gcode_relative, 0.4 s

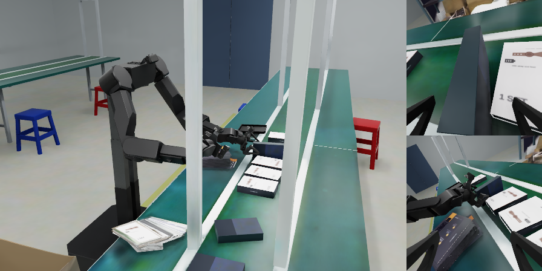R 523 -138 210, 28 95 -17, 88 -32 -36, 91. L 635 198 80, 84 33 -43, 21 -93 -29, 99. Camera 993 -1665 832, -32 88 -34, 94 34 0

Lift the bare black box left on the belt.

T1 G91 G1 X-7.2 Y6.0 Z5.7 A-3.6 B-4.6 C5.7 S90.2
T2 G91 G1 X-0.4 Y2.5 Z-7.5 A-7.1 B-4.6 C-0.7 S99.7
